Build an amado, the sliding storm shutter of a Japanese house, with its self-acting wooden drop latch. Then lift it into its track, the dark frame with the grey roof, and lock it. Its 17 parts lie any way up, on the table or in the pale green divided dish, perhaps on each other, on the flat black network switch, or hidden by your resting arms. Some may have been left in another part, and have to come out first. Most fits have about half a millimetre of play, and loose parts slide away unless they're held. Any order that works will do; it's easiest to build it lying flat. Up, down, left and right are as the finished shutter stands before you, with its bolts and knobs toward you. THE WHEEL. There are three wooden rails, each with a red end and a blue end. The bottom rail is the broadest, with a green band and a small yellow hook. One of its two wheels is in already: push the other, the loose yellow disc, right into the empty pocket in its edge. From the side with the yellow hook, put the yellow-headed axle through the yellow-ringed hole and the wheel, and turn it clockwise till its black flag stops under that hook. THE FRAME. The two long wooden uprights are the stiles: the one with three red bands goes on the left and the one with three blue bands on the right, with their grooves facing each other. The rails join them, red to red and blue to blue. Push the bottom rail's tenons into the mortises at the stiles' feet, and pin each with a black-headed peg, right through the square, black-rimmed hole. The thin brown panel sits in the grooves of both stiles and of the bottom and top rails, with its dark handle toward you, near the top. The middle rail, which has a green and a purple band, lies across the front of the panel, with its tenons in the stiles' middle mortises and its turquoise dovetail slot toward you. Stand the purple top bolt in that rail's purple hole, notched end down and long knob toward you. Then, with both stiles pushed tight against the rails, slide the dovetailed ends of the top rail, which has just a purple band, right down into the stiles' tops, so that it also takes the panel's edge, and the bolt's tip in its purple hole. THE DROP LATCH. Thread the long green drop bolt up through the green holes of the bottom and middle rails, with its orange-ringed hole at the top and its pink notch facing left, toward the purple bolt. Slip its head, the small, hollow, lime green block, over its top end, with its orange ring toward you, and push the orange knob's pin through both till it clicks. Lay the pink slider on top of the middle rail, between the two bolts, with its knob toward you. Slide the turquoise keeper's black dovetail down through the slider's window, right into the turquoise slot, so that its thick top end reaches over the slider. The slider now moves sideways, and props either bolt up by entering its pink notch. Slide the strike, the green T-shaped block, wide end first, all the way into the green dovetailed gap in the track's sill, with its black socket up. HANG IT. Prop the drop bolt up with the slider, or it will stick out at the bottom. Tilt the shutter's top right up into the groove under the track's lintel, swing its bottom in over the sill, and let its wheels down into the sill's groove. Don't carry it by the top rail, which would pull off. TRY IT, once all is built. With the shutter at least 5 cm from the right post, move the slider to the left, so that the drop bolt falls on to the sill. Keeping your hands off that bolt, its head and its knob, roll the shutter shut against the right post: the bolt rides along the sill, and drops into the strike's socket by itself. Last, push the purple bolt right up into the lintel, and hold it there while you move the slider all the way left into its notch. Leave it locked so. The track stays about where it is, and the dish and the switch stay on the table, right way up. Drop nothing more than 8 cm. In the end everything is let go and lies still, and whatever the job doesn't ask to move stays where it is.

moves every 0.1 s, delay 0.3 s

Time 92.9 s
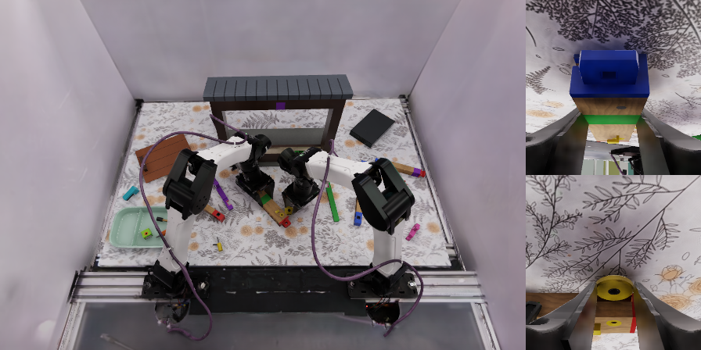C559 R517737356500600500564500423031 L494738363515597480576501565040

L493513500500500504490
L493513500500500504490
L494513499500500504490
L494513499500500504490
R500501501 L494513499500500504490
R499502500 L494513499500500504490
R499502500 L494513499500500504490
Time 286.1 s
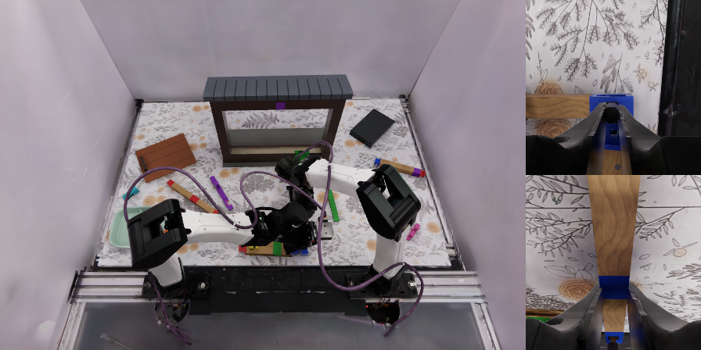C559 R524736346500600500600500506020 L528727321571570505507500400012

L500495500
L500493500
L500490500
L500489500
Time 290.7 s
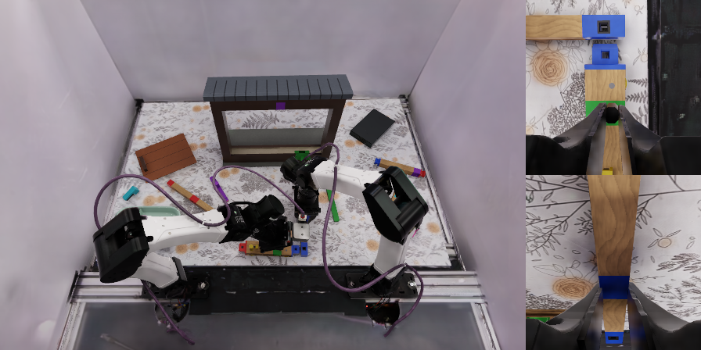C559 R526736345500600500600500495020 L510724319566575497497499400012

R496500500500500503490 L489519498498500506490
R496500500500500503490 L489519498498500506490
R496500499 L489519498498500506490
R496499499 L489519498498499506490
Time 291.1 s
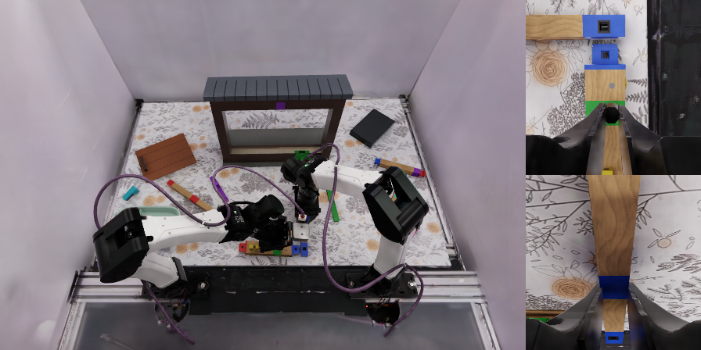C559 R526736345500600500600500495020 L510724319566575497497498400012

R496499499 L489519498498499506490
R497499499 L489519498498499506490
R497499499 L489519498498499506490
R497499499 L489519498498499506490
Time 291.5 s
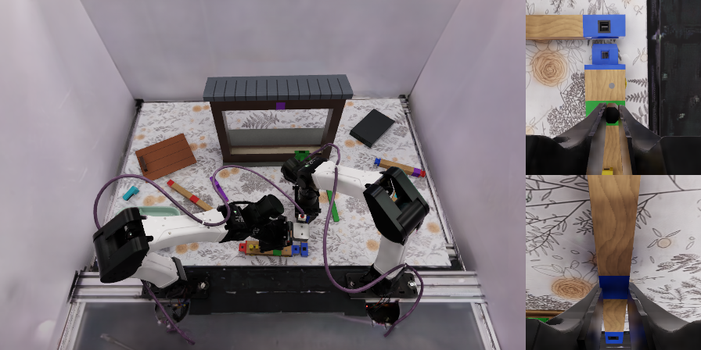C559 R526736345499600501600501495020 L510724319566575496496498400012

R498500499 L489519498498499506490
L489519498498499506490
L489519498498499506490
L489519498498499506490
L489519498498499506490
R499499501 L489519498498499506490
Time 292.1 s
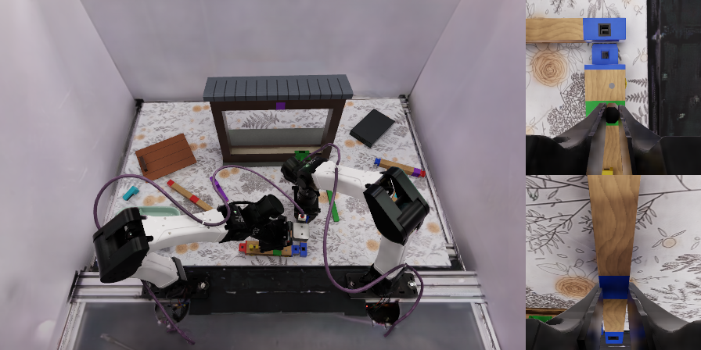C559 R526736345498600500600502495020 L510724319566575496496498400012

R496499502500500501490 L489519498498499506490
R497499502 L489519498498499506490
R496499502 L489519498498499506490
R497499502 L489519498498499506490
R497499502 L489519498498499506490
R497499502 L489519498498499506490
R497499502 L489519498498499506490
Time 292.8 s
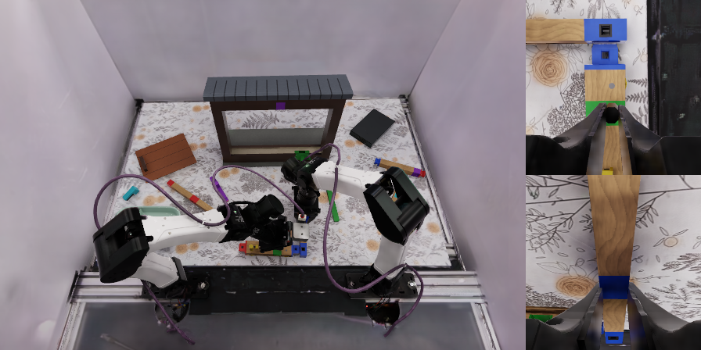C559 R525736345497600500600503495020 L510724319566575496496498400012

R498499502 L489519498498499506490
R498499502 L489519498498499506490
R498499502 L489519498498499506490
R498499502 L489519498498499506490
R498499502 L489519498498499506490
R498499502 L489519498498499506490
L489519498498499506490
L489519498498499506490
R500501500 L489519498498499506490
L488519498498499506490
L488520498498499507490
L489519498498499506490
L489519498499499506490
L489519498498499507490
L489519498498499506490
L488519498498499507490
L489519498498499507490
L488519498498499507490
L489519498498499506490
L489519498498499506490
L489519498498499507490
L489519498498499507490
L488519498498499507490
L488519498498499507490
L489519498498499507490
L489519498498499507490
L489519498498499507490
L488519498498499507490
L489519498498499507490
L489519498498499507490
L489519498498499507490
L489519498498499506490
L489519498498499507490
L488519498498499507490
L488519498498499507490
L488519498498499507490
R499502500 L488519498498499507490
R498501500 L489519498498499507490
R499501500 L488519498498499507490
R500500499 L488519498498499507490
L489519498499499507490
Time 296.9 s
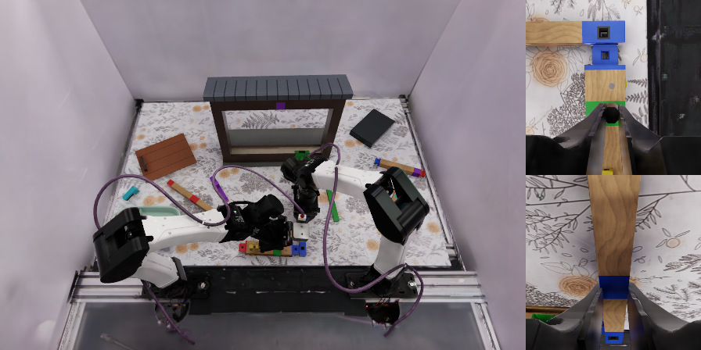C559 R525736345496600500600504496020 L510724319566575496496498400012

L488519498498499507490
L489519498498499507490
L488519498498499507490
L488519498498499507490
L488519498498499507490
R499499499 L489519498498499507490
R497499498 L488519498498499507490
R497499499 L489519498499499507490
R498499499 L488519498498499507490
R498499500 L488519498498499507490
L488519498498499507490
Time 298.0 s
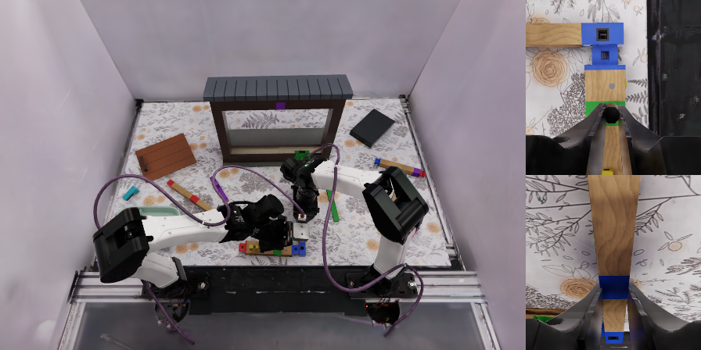C559 R525736346496600500600504495020 L510724319566575496496498400012

L488519498498499507490
L488519498498499507490
L488519498498499507490
L489519498499499507490
L488519498498499507490
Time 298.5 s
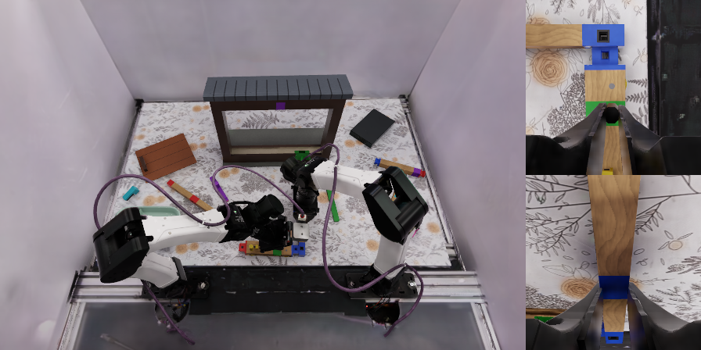C559 R524736345497600500600503494020 L510724319566575496496498400012

L488519498498499507490
L488519498498499507490
R499499500 L489519498498499507490
R498499500500499499490 L488519498498499507490
R497499499 L488519498498499507490
R496500499 L488519498498499507490
R497500499 L488519498498499507490
R498500499 L488519498498499507490
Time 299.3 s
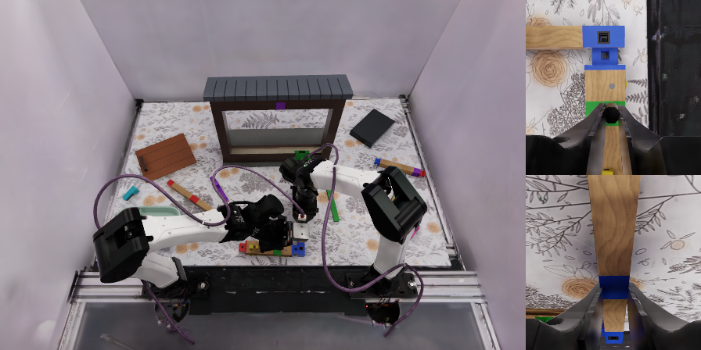C559 R524736345498600500600502495020 L510724319566575496496498400012

L488519498498499507490
L488519498498499507490
L488519498498499507490
L488519498498499507490
L488519498498499507490
L488519498498499507490
R496500500 L488519498498499507490
R493500500 L488519498498499507490
R492500500 L488519498498499507490
R490500501 L488519498498499507490
R488500501 L488519498498499507490
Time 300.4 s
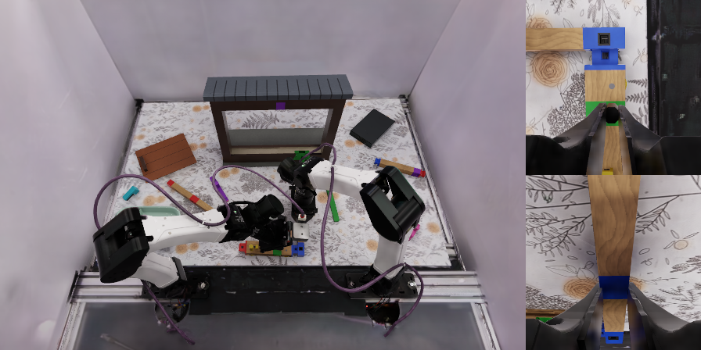C559 R523736345499600500600501496020 L510724319566575496496498400012

R488500501 L488519498498499507490
R491500501 L488519498498499507490
R494500501 L488519498499499507490
R495500501 L488519498498499507490
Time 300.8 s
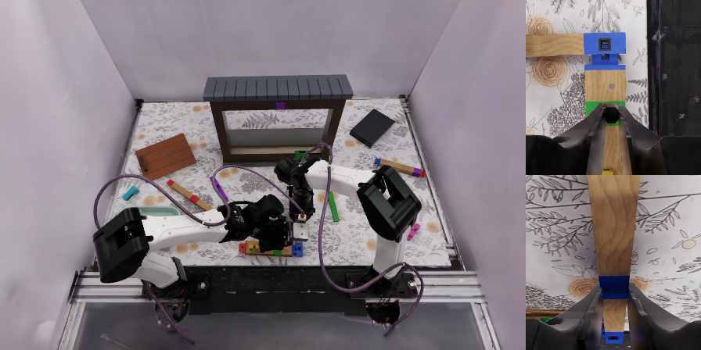C559 R522736345500600500600500497020 L510724319566575496496498400012

R495500501 L488519498498499507490
R495500501 L488519498499499507490
R496500501 L489519498499499506490
R496500501 L489519498498499506490
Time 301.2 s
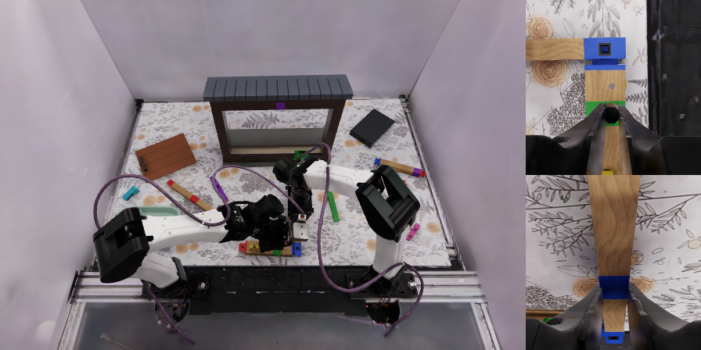C559 R521736345500600500600500496020 L510724319566575496496498400012

R496500501 L488519498498499507490
R496500501 L488519498498499507490
R497500501 L489519498498499507490
R497500501 L489519498498499507490
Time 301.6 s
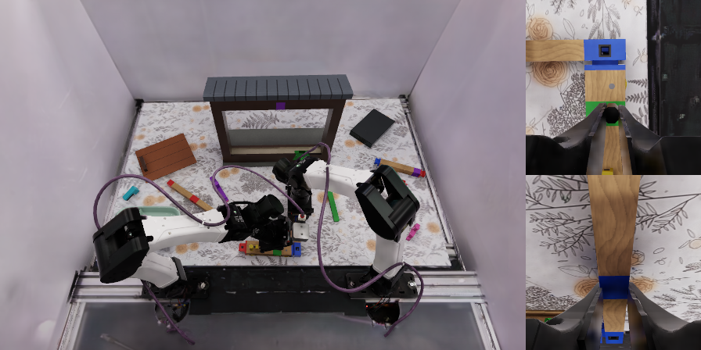C559 R520736345499600500600501495020 L510724319567575496496498400012

R497500501 L489519498498499507490
R497500501 L488519498498499507490
R497500501 L488519498498499507490
R497500501 L489519498498499507490
R498500501 L488519498498499507490
R498500501 L489519498498499507490
R498500501 L488519498498499507490
R498500501 L489519498498499507490
R498500501 L489519498498499507490
R498500501 L488519498499499507490
R498500501 L488519498498499507490
R498500501 L488519498498499507490
R498500501 L488519498498499507490
R498500501 L488519498498499507490
R501500501 L488519498498499507490
R504500501 L488519498498499507490
R504500501 L488519498498499507490
R504500501 L488519498498499507490
R503500500 L488519498498499507490
R503500499 L488519498498499507490
R503500499 L488519498498499507490
R503500499 L488519498498499507490
R503500500 L488519498498499507490
R503500500 L488519498499499507490
R501500500 L488519498499499507490
R499500501 L488519498498499507490
L488519498498499507490
L488519498498499507490
L488519498499499507490
L488519498498499507490
L488519498498499507490
L488519498498499507490
L488519498498499507490
L488519498498499507490
R502500501 L488519498498499507490
R504500501 L488519498498499507490
R504500501 L488519498498499507490
R503501500 L488519498499499507490
R503501500 L488519498499499507490
R504501500 L488519498499499507490
R504501500 L488519498498499507490
R504501500 L488519498498499507490
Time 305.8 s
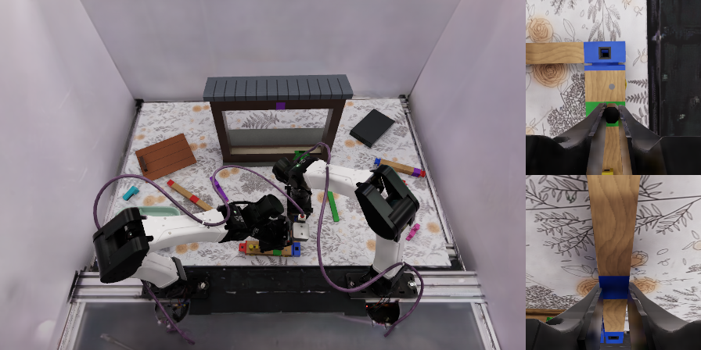C559 R520736345498600500600502496020 L510724319567574496496498400012

R504501499 L488519498499499507490
R504501499 L488519498499499507490
R502501499 L488519498498499507490
R499501499 L488519498498499507490
R500501499 L488519498498499507490
R500500500 L488519498499499507490
R501501501 L488519498499499507490
R500500500 L488519498498499507490
R500500500 L488519498498499507490
L488519497498499507490
L488519498499499507490
L488519498499499507490
R503500500 L488519498498499507490
R505500500 L488519498498499507490
R505500500 L488519498498499507490
R504500499 L488519497499499507490
R504500499 L488519498499499507490
R504500499 L488519498498499507490
R504500499 L488519498498499507490
R504500499 L488519498498499507490
R504500499 L488519498498499507490
R504500499 L488519497498499507490
R502499500 L488519498498499507490
R500498500 L488519498499499507490
L488519498498499507490
L488519498498499507490
L488519498498499507490
L488519497498499507490
L488519498499499507490
L488519498499499507490
L488519498499499507490
L488519498498499507490
L488519498498499507490
L488519498498499507490
L488519498499499507490
L488519498499499507490
L488519497498499507490
L488519497498499507490
L488519498499499507490
R498498501501501501490 L488519498498499507490
R495498502501501503490 L488519498498499507490
R492498504501502504490 L488519498499499507490
R489497505501502505490 L488519497499499507490
R486497505502502506490 L488519497498499507490
R485497505502502507490 L488519498498499507490
R486497506502502507490 L488519498498499507490
R487497507502502506490 L488519497498499507490
R486497506502502506490 L488519497498499507490
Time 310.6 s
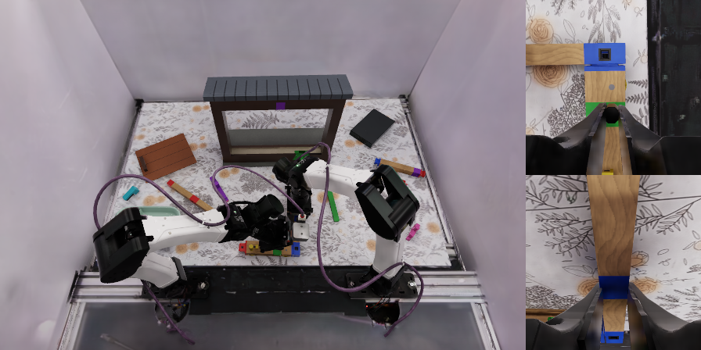C559 R520736345498600500600502495020 L510724319567574496496498400012

R486496506502501506490 L488519497498499507490
R486496506502501506490 L488519497498499507490
R487497507502501506490 L488519497498499507490
R487497507502501506490 L488519497498499507490
R487496507502501507490 L488519497498499507490
R489497506502501506490 L489518497499499507490
R490498505501501505490 L490517498499499506490
R492498504501501504490 L490516498499499506490
R493498503501500503490 L491514498499500505490
R495499502 L492513498499500505490
R497500501501500501490 L493512498499500505490
R497500502 L494511498499500504490
R497500502 L495510498499500504490
R497499502 L496509498499500503490
R497499502 L496508498499500503490
R497499502 L497506498
R498499503 L498505499500500502490
R498499502 L499504499
R497500502 L500503499
R497500502 L501502499500500501490
R498500502 L501501500
R498499502 L502499500
R498499502 L503498500500500500490
R498499502 L504496500
R498500502 L505494501
R498500502 L506492500
L508489500
R505501498499497499490 L511488500500500498490
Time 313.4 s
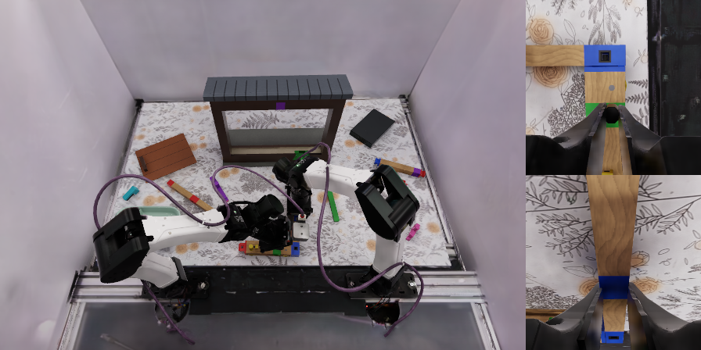C559 R520736346497600500600503493020 L510724319567574496496498400012

R509501496498496497490 L515487500501500497490
R513502493497496495490 L520488501501500495490
R513502491497496494490 L524488501501500494490
R513502491497496494490 L528488503502500493490
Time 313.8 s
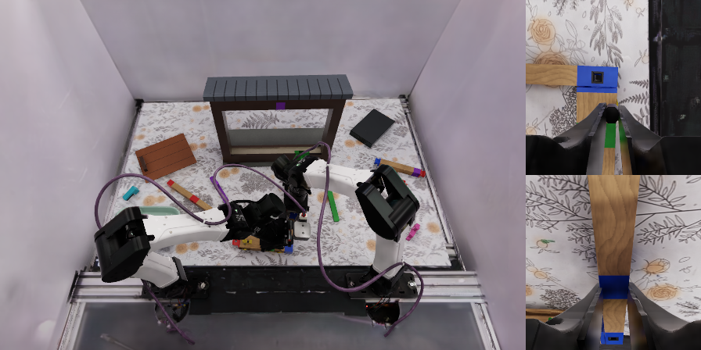C559 R516736348492600503599508491020 L510723320566575496497498400012

R513502491497496494490 L529487503502500492490
R512502493498497495490 L527487503502500492490
R511502493498498495490 L525487504502499493490
R509502494498499496490 L524487504502499493490
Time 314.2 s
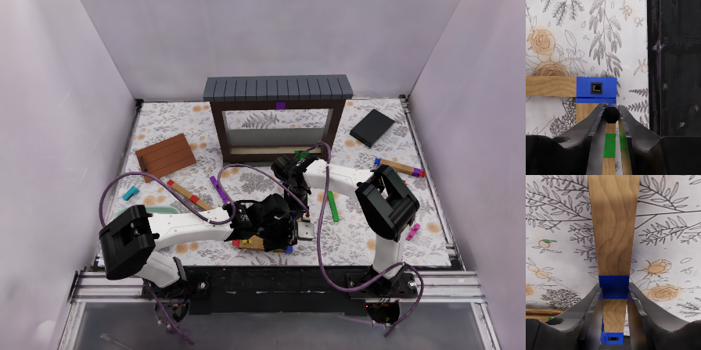C559 R516736348492600503599508492020 L514723319567575496495498400012

R507502494498499497490 L524487505502499493490
R505502496 L522487505503499493490
R503501496 L519489505503499493490
R502501497 L517491504502499493490
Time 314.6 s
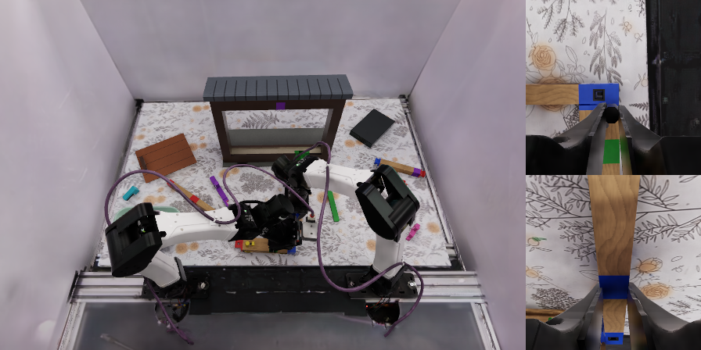C559 R518736347494600502600506494020 L517723319568574495495498400012

R500501497 L516491505502499494490
R499501497 L514491505502499494490
R499501497 L514491504502499494490
R499501497 L514491504502499495490
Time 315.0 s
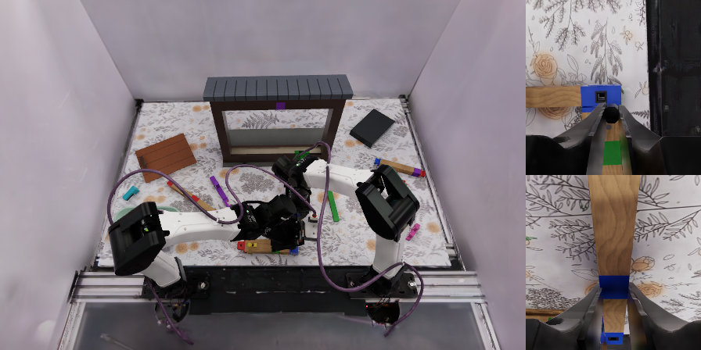C559 R519736347496600502600504495020 L519723319569573495495498400012

R499501498 L514491504503499495490
R498501498 L513491504503499495490
R498501499 L513491505503499495490
R497500499 L511491505503499495490
R496500500 L511491505503499495490
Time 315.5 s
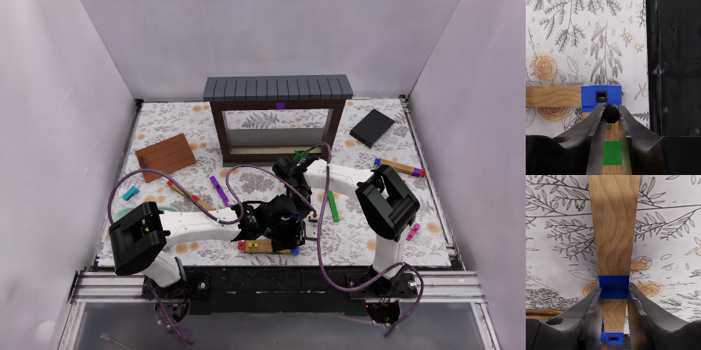C559 R519736347497600501600503495020 L519723319569572495495498400012

R496500500 L511491505503499495490
R496500500 L511491505503499495490
R496500500 L511491505503500495490
R496500500 L511491505502500495490
R497500500 L511491504502500495490
R497500500 L511491505503500495490
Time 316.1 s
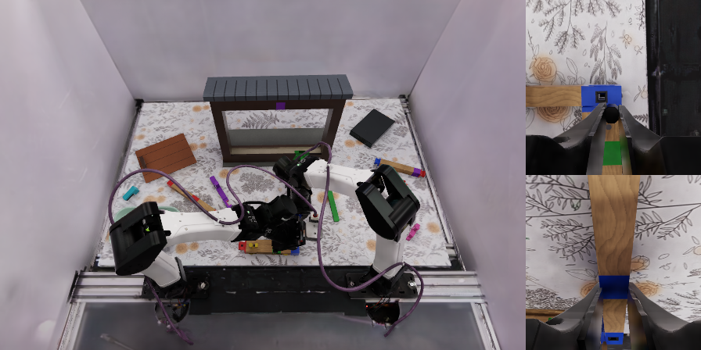C559 R520736347497600501600503495020 L519723319569572495496498400012

R498500499 L511491505503500495490
R498500499 L511491505503500495490
R498500499 L510492505503500495490
R498500499 L510491505503500495490
R498500499 L510491505503500495490
R498500499 L510492505503500495490
R498500499 L510492505503500495490
R498500499 L510492505503500495490
R498500499 L510491505503500495490
R498500499 L509491504503500494490
R498500499 L507490503502500494490
R498500499 L505489501502500493490
R498500499 L503489500502500492490
L501488499502500491490
L499487498502500491490
L500488498501500492490
L502488498501501494490
R507501504502498497490 L501492499500501496490
R511501507503498495490 L501494499
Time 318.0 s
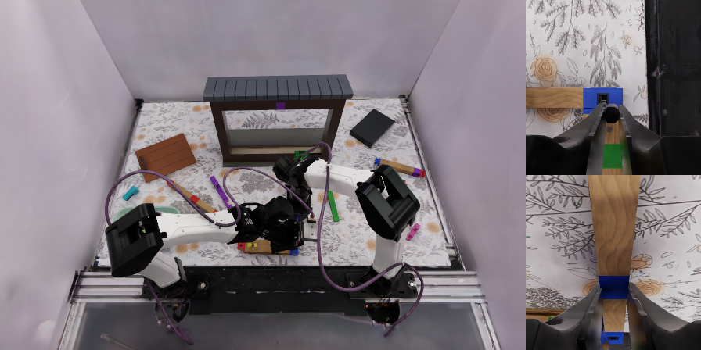C559 R518736346495600500600505493020 L519723319572569497496500400012

R511501507503498495490 L502494501
R511501507503498495490 L503495501
R510501506503498495490 L504496502
R508501504503498496490 L505496503
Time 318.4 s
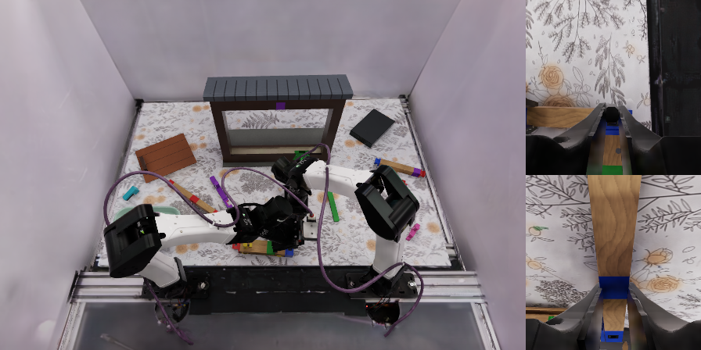C559 R516736345491600498599508492020 L521721320575567498496501400012

R505500504502499497490 L505494503
R503500503 L505492503499501497490
R503500503 L504492501499501497490
R502500503 L503492501
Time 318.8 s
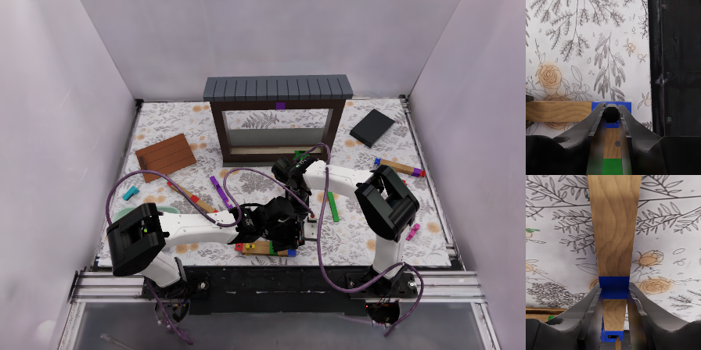C559 R518736345494600499600506494020 L521723320574568497496501400012

R501500503 L502492500
R500500503 L502492500
R500500503 L502492500
R500500503 L502493500
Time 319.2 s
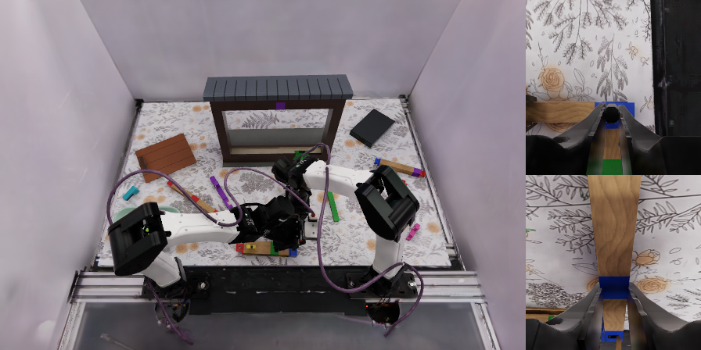C559 R518736345495600499600505494020 L521723320574567498496501400012

R500500503 L502493500
R500500503 L502493499
R500500503 L501494499
R500500503 L500496499
R499500503 L498498499
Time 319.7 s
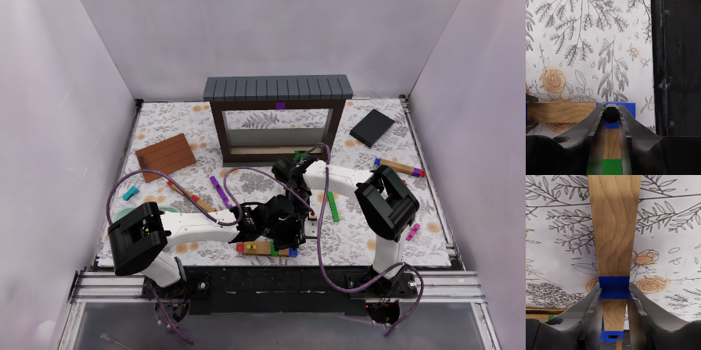C559 R518736345495600499600504494020 L522723321575566497496500400012

R499500503 L498499499
R499500502 L498499500
L498499500
hold
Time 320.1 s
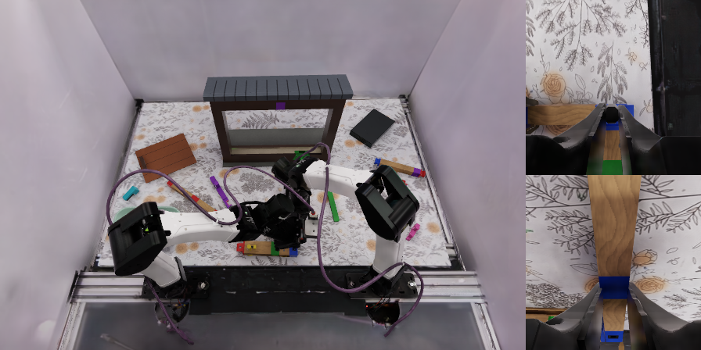C559 R519736345496600500600504495020 L522722320576565496495500400012

hold
hold
hold
hold
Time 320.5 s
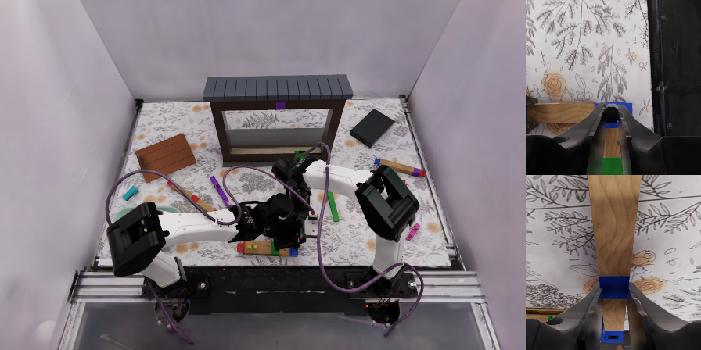C559 R519736345497600500600503495020 L522721320576565496495500400012

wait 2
L499502500
L497503500501500499490
L496504500501499498490
L495505500
L495507499
L496507499
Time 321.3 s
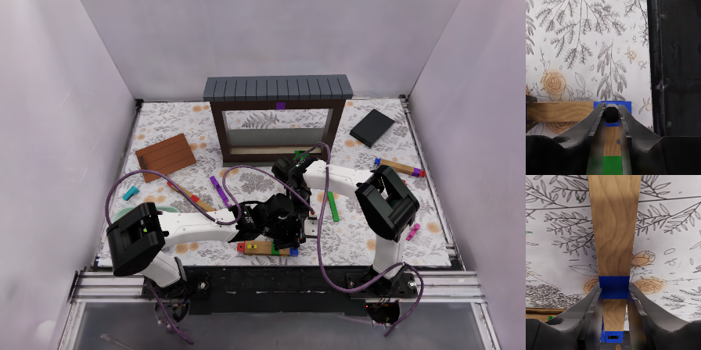C559 R519736346497600500600503495020 L522721321576565496495500400012

L497507500
L497507500
L497507500
L498506499
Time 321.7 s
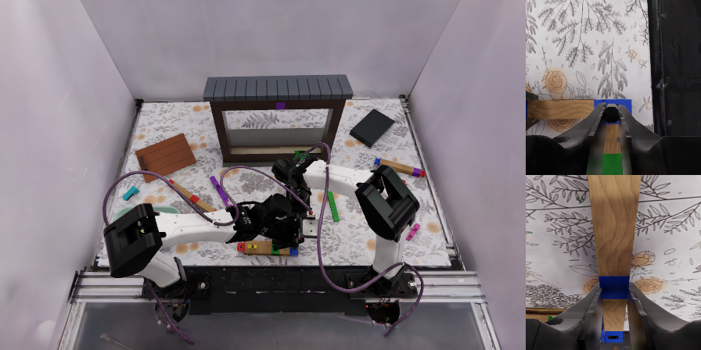C559 R519736346497600500600503495020 L521721320576565497495500400012

L500503500
hold
hold
hold
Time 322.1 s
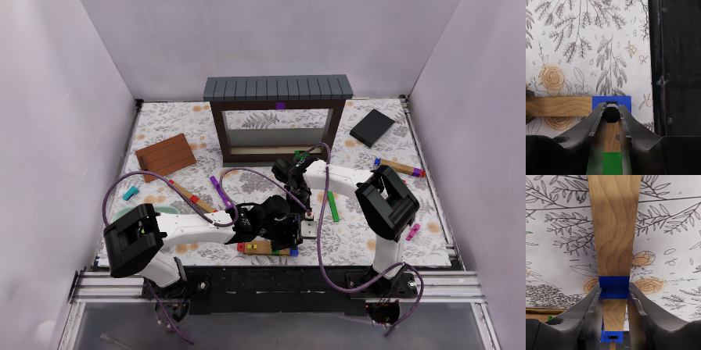C559 R519736346497600500600503495020 L520722320576565497496500400012

hold
L499503500
L499504500500499500490
L499504500
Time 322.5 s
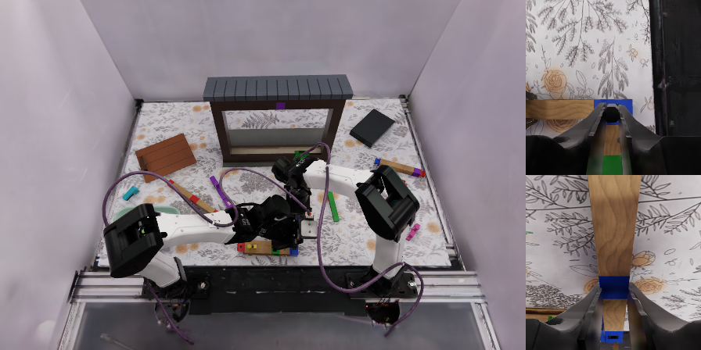C559 R519736346497600500600503495020 L521722321577564497496501400012

L499503500
hold
L502499501
hold
hold
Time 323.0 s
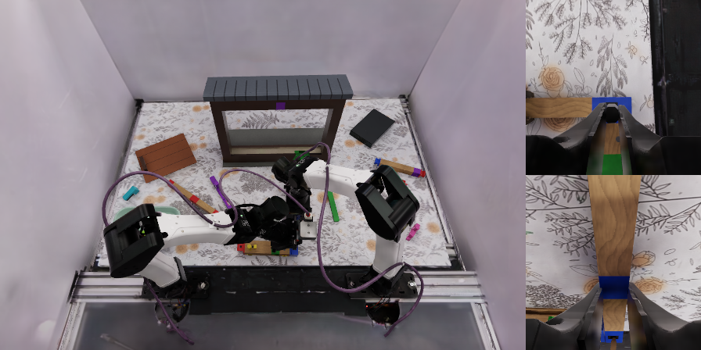C559 R519736346497600500600503495020 L520723320577564497496501400012

hold
hold
L500501500
L500503500
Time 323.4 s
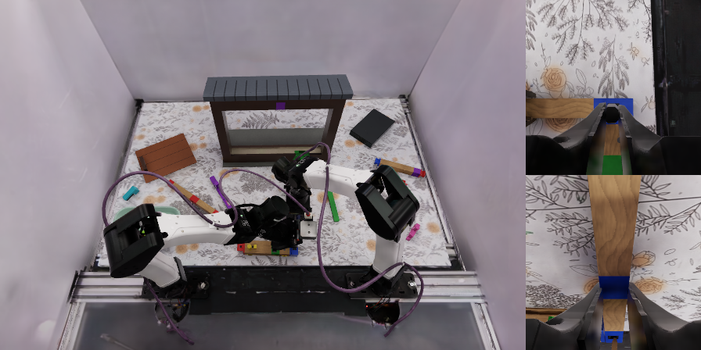C559 R519736346497600500600503495020 L521723321577564498496501400012

L500502500
L500503499
L499503499
L499504499
L498504499
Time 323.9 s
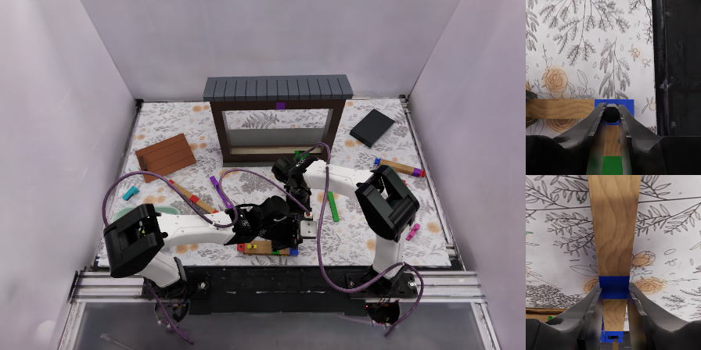C559 R519736346497600500600503495020 L521723321578563498497501400012

L498504499
L498504499
L498504499
L499503499
L500502499
hold
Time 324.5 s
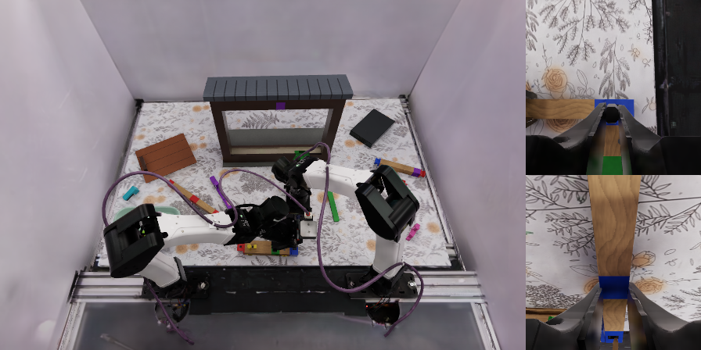C559 R519736346497600500600503495020 L521723321578563498497501400012

hold
hold
hold
L501502499
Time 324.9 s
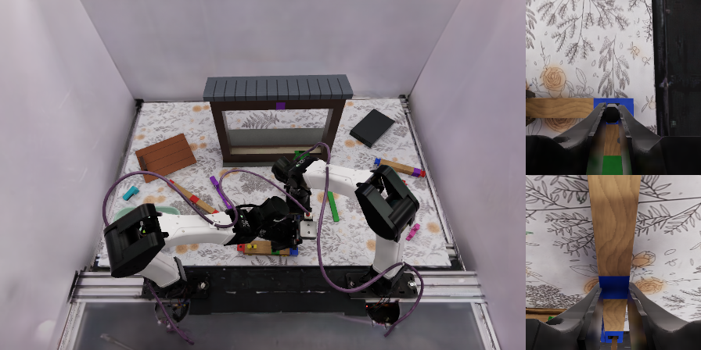C559 R519736346497600500600503495020 L520723321577563498497501400012

L501503499499501500490
L501503499
L501503500
L501503499
L501503498
L501503498
L501503498
L501503498
L501503498
L501503498
L501504499
L500505499
L500505499
L500505499
L500505499
L500505499
L500505498
L500505499
L500505499
L500505499
L500503499
L500501498500501502490
L500499498500500504490
L500497499500500505490
L500497500500500505490
L499498500500500504490
L499497500500500503490
L499497500
L500495500
L501494501
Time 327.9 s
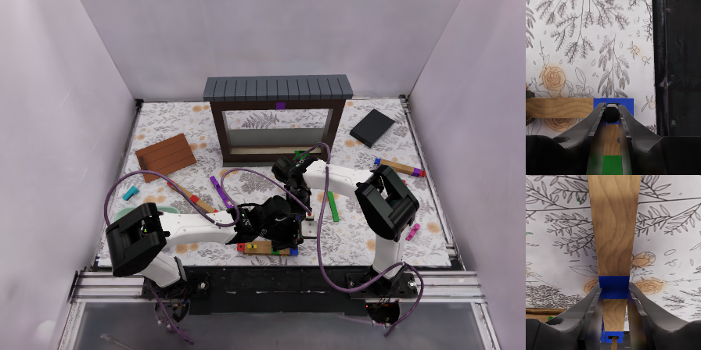C559 R519736346497600500600503495020 L521724321576565498497500400012

L502494501
L501496501
L501497500
L501498500
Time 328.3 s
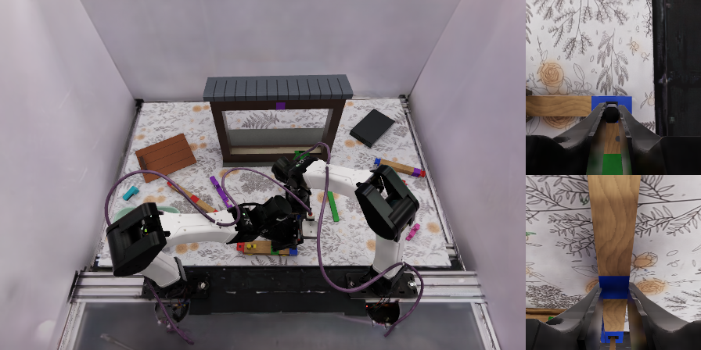C559 R518736346496600500600504495020 L520724321574567498497499400012

L501498500
L501498500
L501498501
L501498501
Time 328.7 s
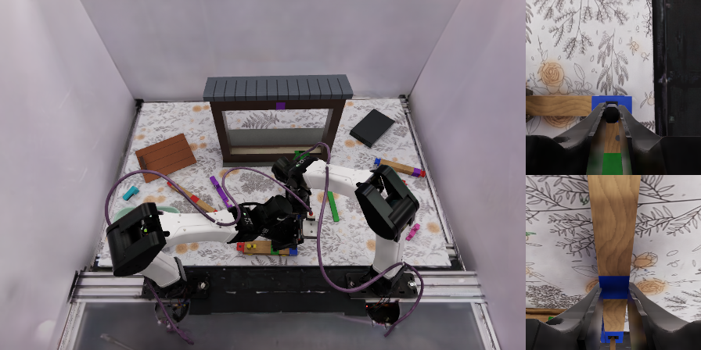C559 R518736346496600500600504495020 L520723321574567498497500400012

L501498501
L501498500
L501498500
L501498500
L501498500
L501498500
L501498500
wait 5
L500502500
L500503500
L499503499
L499504499
L498504499
